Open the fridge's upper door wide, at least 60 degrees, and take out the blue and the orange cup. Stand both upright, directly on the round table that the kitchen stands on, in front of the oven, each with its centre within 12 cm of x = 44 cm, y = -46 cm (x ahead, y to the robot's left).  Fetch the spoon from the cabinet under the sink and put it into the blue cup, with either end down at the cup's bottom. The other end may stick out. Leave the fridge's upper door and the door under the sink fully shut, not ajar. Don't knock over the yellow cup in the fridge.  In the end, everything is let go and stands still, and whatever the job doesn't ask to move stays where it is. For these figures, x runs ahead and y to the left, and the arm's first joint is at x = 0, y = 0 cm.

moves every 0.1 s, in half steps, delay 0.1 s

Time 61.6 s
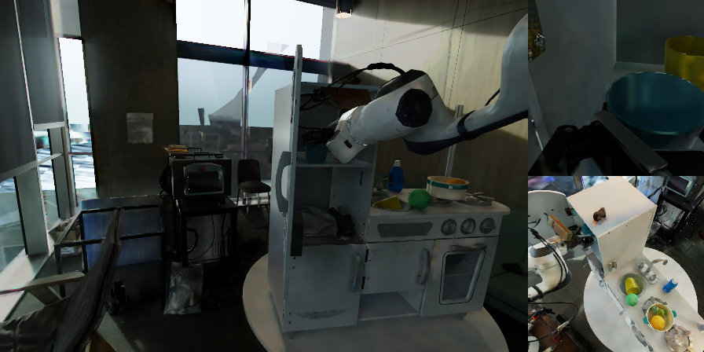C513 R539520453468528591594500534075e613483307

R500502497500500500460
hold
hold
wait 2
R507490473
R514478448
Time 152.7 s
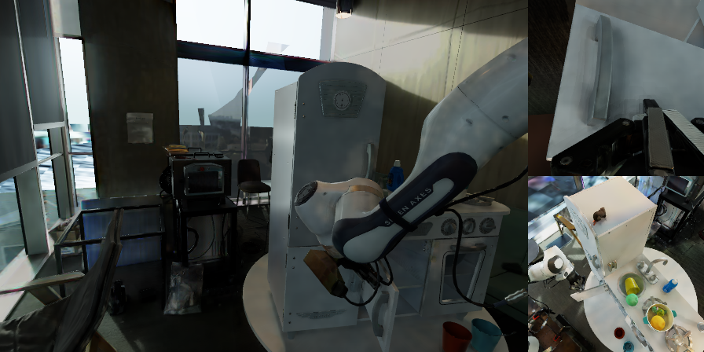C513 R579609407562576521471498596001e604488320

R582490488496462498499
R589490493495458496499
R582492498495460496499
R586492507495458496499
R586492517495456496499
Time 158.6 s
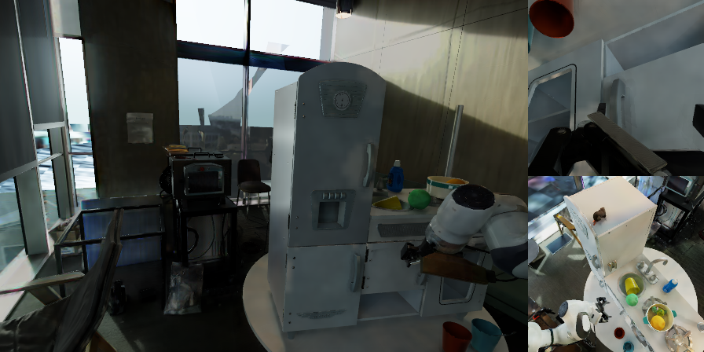C513 R625612434515582556405497530086e624487320

R512500435490514497500
R512500435490514497500
R511500440492512496500
R512500447494512495500
R511498453494510495500
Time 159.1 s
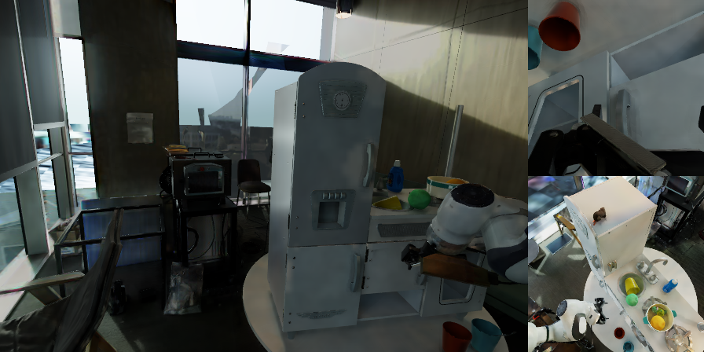C513 R625613430517583552406497534090e623486317

R510498456495510496500
R510496459495508496500
R510496459495508496500
R509496461497506495500
R505496469
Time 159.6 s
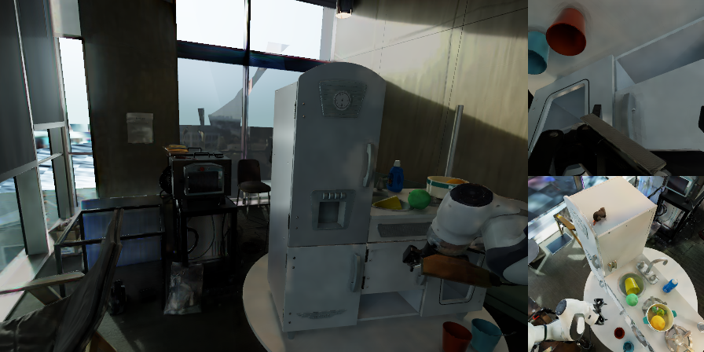C513 R625613427519584551407499537090e622485315

R505498479
R503500490
hold
R499504506
R499504508
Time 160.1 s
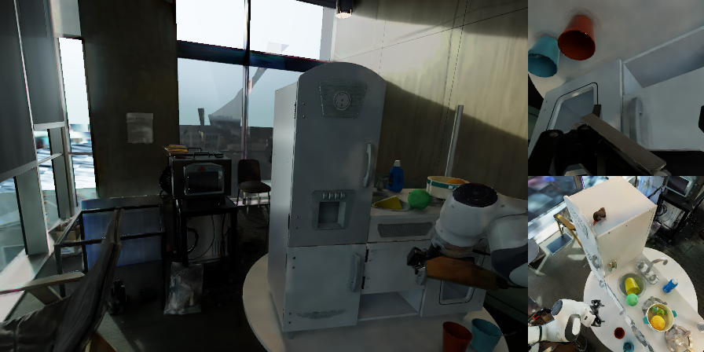C513 R626612423521584550407501538090e621484311

R497504507
R499504508
R499504508
R499504508
R499504508
R499504508
R499504506
R498504504
R500502503
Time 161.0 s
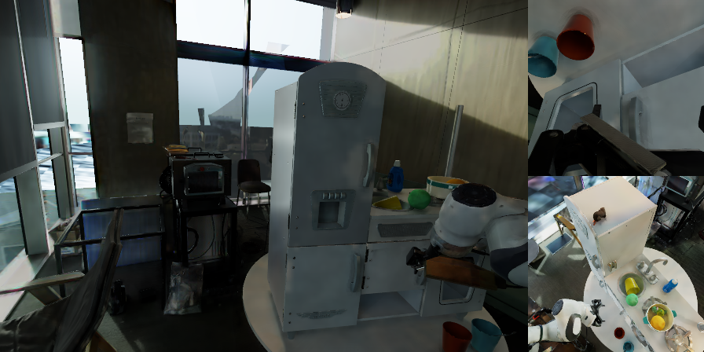C513 R626612424521584550408500538090e621484312

hold
hold
hold
hold
hold
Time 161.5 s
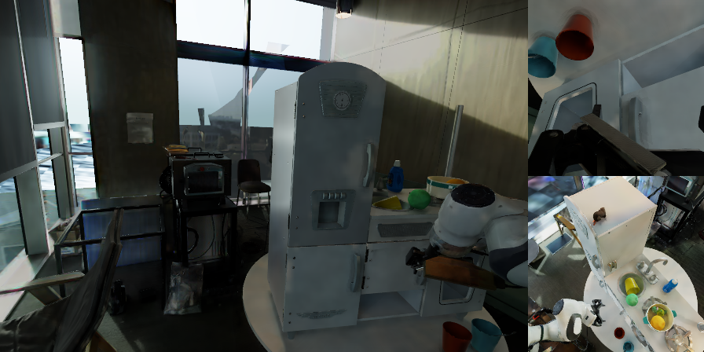C513 R626613424521584550408500538090e621484313

hold
hold
hold
hold
hold
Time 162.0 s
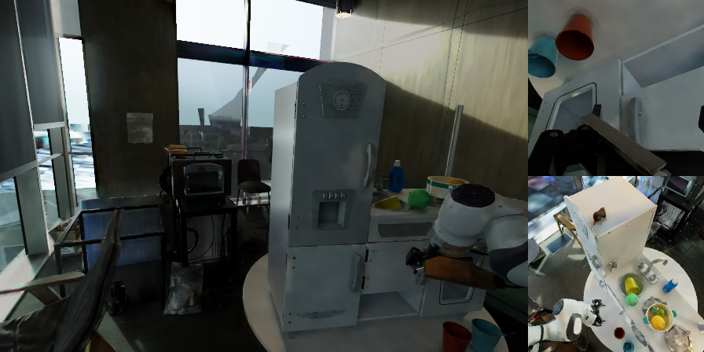C513 R626613424521584550408500538090e621484313

hold
hold
hold
hold
hold
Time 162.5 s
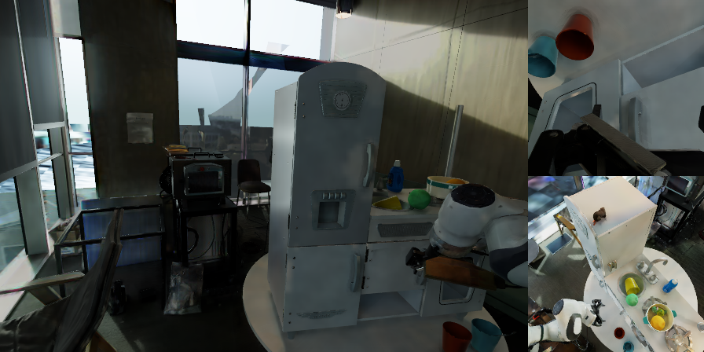C513 R626613424521584550407501538090e621484313

done
